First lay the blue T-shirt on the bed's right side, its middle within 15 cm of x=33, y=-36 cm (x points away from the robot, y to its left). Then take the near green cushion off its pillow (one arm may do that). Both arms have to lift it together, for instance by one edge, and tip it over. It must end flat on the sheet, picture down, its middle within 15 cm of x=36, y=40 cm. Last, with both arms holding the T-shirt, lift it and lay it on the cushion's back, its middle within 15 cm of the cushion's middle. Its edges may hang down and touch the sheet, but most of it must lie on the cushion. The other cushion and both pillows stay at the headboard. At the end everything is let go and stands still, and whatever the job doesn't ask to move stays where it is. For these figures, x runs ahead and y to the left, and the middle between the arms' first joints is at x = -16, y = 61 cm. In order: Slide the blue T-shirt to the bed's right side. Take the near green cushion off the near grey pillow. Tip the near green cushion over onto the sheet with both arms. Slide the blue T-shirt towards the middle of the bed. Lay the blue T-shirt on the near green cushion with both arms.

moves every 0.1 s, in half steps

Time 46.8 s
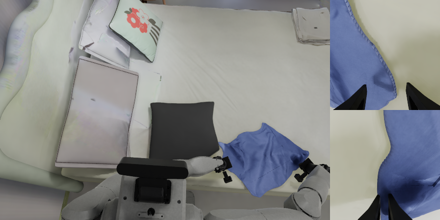C566 R716857313501593535435473572010e637748245 L597856311542590514414544473049e470787280

L498514500
L500500500
L500500500
hold
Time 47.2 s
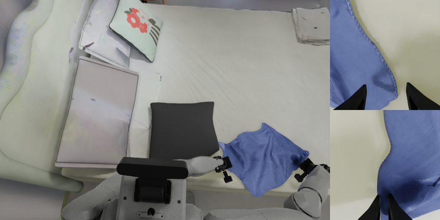C566 R716857313501593535435473572010e637748245 L597856311542590514415544473050e470787280

hold
Re502498496 L498502498500500500484e499496510
L500506498500500500484
L500508502500500500492
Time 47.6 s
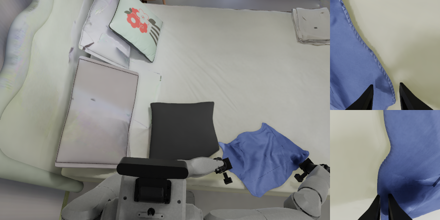C566 R716857313501594535435473572010e637748246 L598857309542590513414544474033e470786281

L500506504500500500485
L498508504500500500485
L498510504500500500474
L500510502500500500483
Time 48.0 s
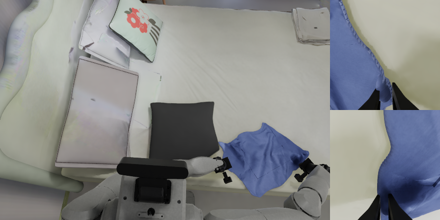C566 R716857313501594535435473572010e637748246 L597858310542590514415544473014e470786281

L498508500500500502487
L498506500500500502487
L498504502500500500487
L498504502
L498504502
L500504500
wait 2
L498504500
L500504500
R496486496 L500490502
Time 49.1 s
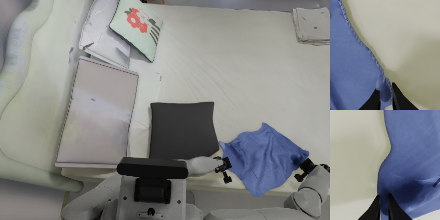C566 R716857313501594535435474572010e638747244 L597858310542590514414544473014e470786281

R490474495 L500476502
R485446489 L500448500
R491422486 L506422500
R500398492 L512402501
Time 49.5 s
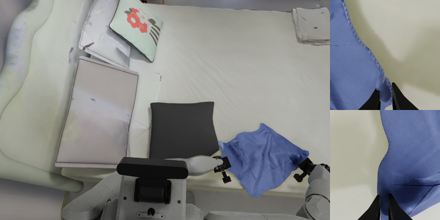C566 R712850312501594534435474572010e644737235 L595851310539591513413541473014e468786283

R508388494 L518388503502500494490
R512404497 L512410501
R514422499 L504436500
R514454499 L502468500
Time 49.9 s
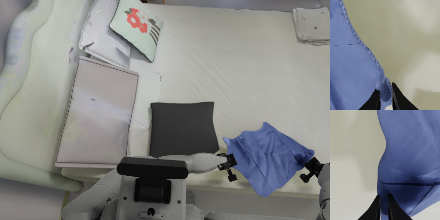C566 R712837310500594534435474572010e649722230 L598835310542590514414544474014e468784287

R512474503 L498490500e495494512
R508484506
R506488506 L498496504
R506488506
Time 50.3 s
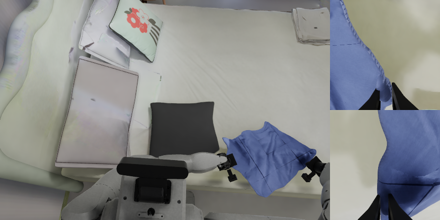C566 R713835310501594534435475572010e650720229 L598834310541590513414543473014e467784288

R506488506
R504490504
R502494504
R502496504
R502496502
hold
hold
R502496502
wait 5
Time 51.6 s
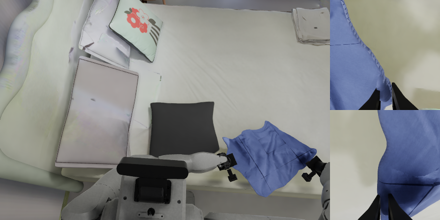C566 R713834311501594534435474572010e650718229 L598834310541590514414544473014e467783288

R492478504 L492478500
R484454507500498500492 L484454501
R473412516500496498492 L470416502502498498490
R467386520500494498492 L460392506502496496490
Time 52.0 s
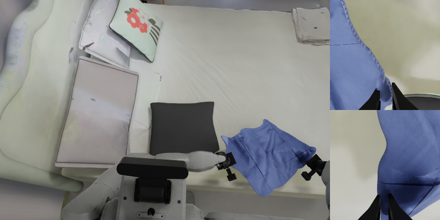C566 R708826312499594534435474571010e652708229 L593823310541590514414543471014e463783291

R444378533500492498492e508354506 L440388509502494498490
R423376547500490498492e502356508 L423402519502492498490
R398402564500486498492e499394510 L407434519500488500490
R384426579498482498492e497434510 L397458518500486500490
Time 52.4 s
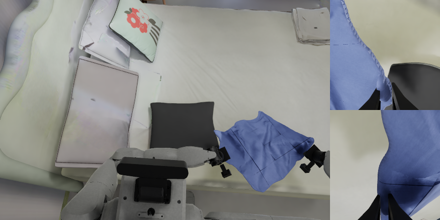C566 R694807322499594534429475566010e653688230 L578805312541590517417544466013e451782297

R381452585500482500492 L393476520500484502490
R386476577500486502492 L393480522500486500490e403494516
R386492567498486502492 L395484524500488500490e403490514
R378496573500486504492 L394484530500488500490
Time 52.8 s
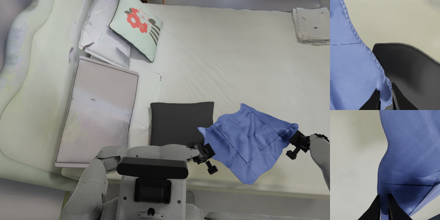C566 R673799338497594533423476559010e653689232 L558800316539590521421544458013e433781299

R378494579502486504492 L392490534500488502490
R378496579500486504492 L394492532500486500490
R376504577500486504492 L393500526500486502490
R370510580500486504492 L393504522498486502490
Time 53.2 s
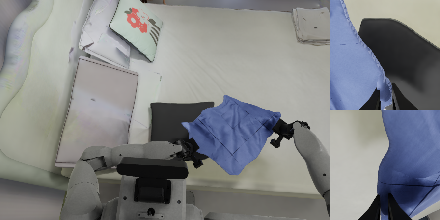C566 R652797352493594533419475553010e652705233 L538798323537590525424545452013e414779297

R361512584500486504492e468670534 L391506528498488502490
R349506595502486502492e457670555 L390508534500488502490e395472478
R338502606502486500492e446666573 L384514539500488502490e392470472
R328500614504484498492e437658592 L378518537500488504490
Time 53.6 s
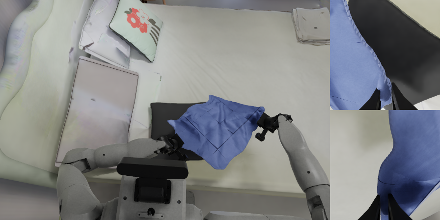C566 R633800362488594532417473549010e648726239 L519797329537589527429546447013e396774293

R319502619504484498492e428646608 L378518541500488504490
R313502623504482498492e421634623 L378524533498490504490
R309504627504482498492e414620633 L382526531498490504490
R307506629504482498492e408604640 L384528531498488504490
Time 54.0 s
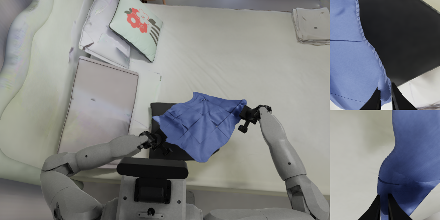C566 R611803375485594531414472543010e639742251 L498800336535589530433546442012e378768285

R319520629504480496492e404590642 L403542518496484504490
R331532626504478498492e402574640 L418554509498482504490
R381558583502482498492e429552594 L455572487498490504490
R426576538502488498492e457532549 L482586467
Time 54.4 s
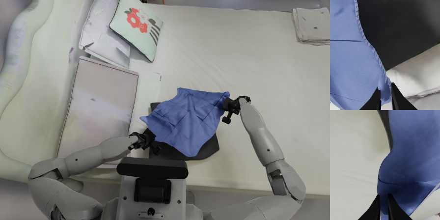C566 R593809389486594531410475536010e629752266 L485807339530589533438545436012e369764277

R469580492 L503590450
R496578460 L515586441e507530450
R509584451 L521578441e511532451
R509582453e514496473 L522578439
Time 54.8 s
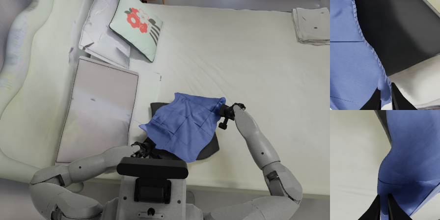C566 R591823386485594532409474534010e627755264 L484824332529590534438544436012e370769269

R508564461e515490483 L519564449
R506542472 L518546461
R502508494 L515522479
R496502500 L509510489
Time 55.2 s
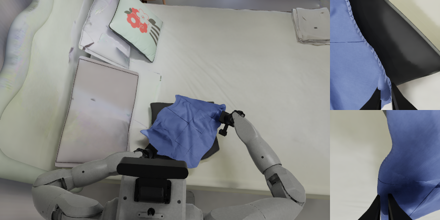C566 R593834379486594530409475534009e629754261 L487833325529590533438544435012e371772265

R492502500 L506504492
R492502500 L504504492
R494502500 L504506492
R494502500 L504506492
R494502498 L504504492
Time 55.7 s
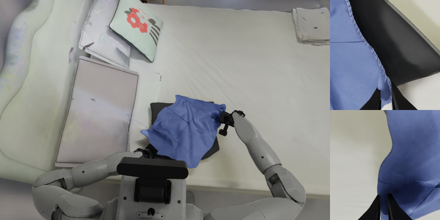C566 R593834379486594531409475534009e629754261 L487833325530590533437544436012e371772265

R496500500 L504502494
R496502498 L502502494
R496500500 L502502496
R496500500 L502502496
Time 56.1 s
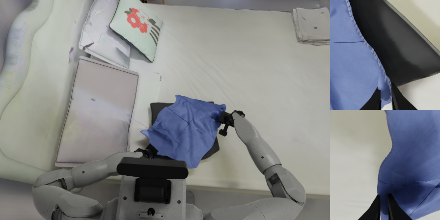C566 R593834379486594531409475534009e629754261 L487833325530590533437544436012e371772265

hold
hold
hold
hold
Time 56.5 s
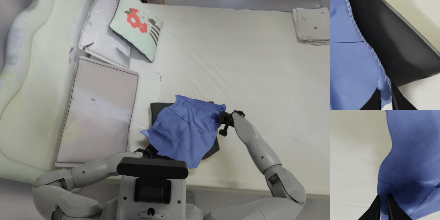C566 R593834379486594531409476534009e629754261 L488833325530590533437544436012e372772265

hold
R498500500500500500537 L500500500500500500534
R498500500500500500537 L500500500500500500534
R500500500500500500529 L498498504502498500527
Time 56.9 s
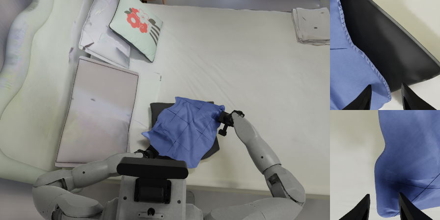C566 R592834379485594531409475533040e629754261 L488834323530590531435543437041e372773265

R506500500500500500509 L497496510502496500507
R508500500 L497496510
R508502498 L496498506
R506502498 L498498504
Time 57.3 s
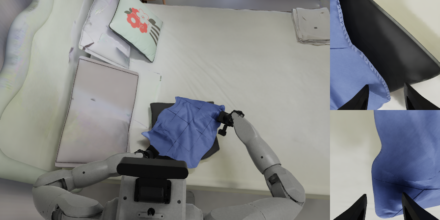C566 R591834379484594531409474533044e629754261 L488834323530590531436543437044e372772265

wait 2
R500474500 L498474502
R500448500 L498448502
R512406499 L506404498
R526376498 L504380498
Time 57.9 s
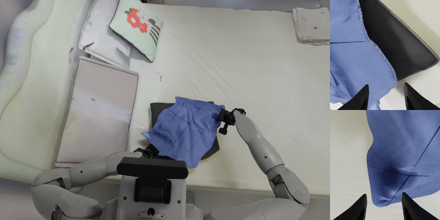C566 R591823378483594530410473533044e633750260 L488822322530590531436543436044e371771267

R563380486 L515384481
R595398476e560406462 L524402469
R596438468e552416463 L524438467
R586458471 L522462467
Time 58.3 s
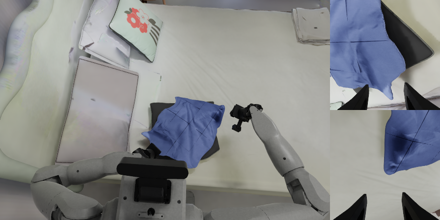C566 R604805376484593533409473533044e641736255 L491805318530590532437544436044e371769271

R547480483 L513480483
R512494493 L506494494e506508494
R494504496 Le502506492
R492504496
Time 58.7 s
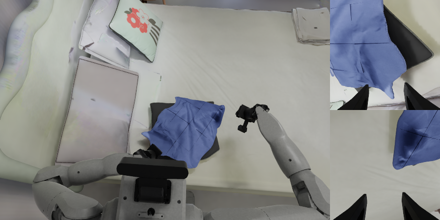C566 R611802375486593533409475534044e644732252 L492803316530590532437544436044e372770271

R494504498
R494504498
R496504498
hold
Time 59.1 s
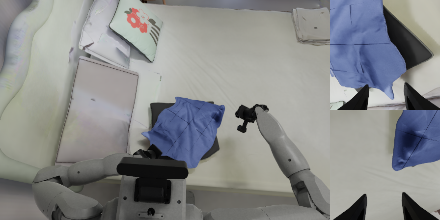C566 R610802374485593532409474533044e644732252 L492803316530590532437544436044e372770271

hold
hold
hold
hold
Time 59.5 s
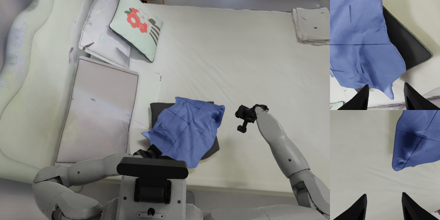C566 R610802374485593532409474533044e644732252 L493803316530590532437544436044e372770271

hold
hold
hold
hold
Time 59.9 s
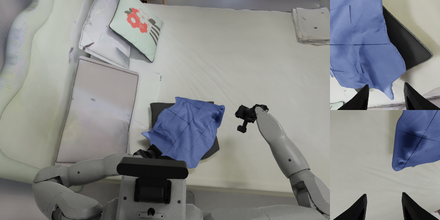C566 R610802374485594532409474533044e644732252 L493803316530590532437544436044e372770271

hold
hold
hold
hold
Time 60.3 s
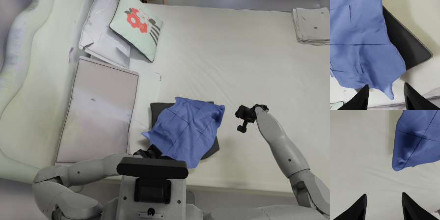C566 R610802374485594532409474533044e644732252 L493803316530590532437544436044e372770271

done
